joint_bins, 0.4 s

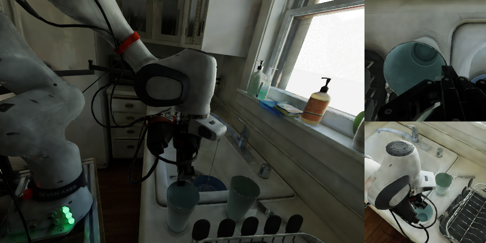R joints -23 -27 -5 -162 -11 135 0, 299 -176 136, -5 -8 -100, 33 94 -9, 3. Camera 96 -463 490, 48 77 -42, 87 -48 12

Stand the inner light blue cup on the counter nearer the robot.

129 129 128 128 126 127 130 0
